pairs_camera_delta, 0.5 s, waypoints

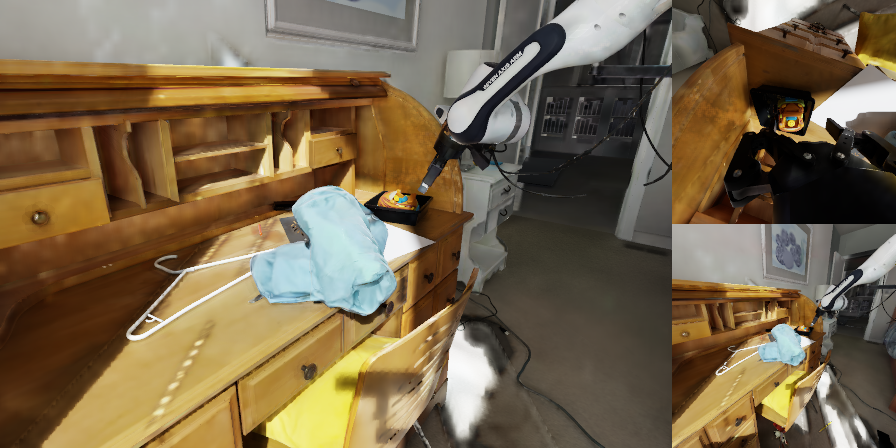R 248 -112 1060, -29 65 70, -44 56 -70, 84. Camera 390, -1 -94 -34

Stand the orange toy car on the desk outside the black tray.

position x=-3 y=-6 z=+5 rotation rx=+0.7 ry=-1.1 rz=-0.2
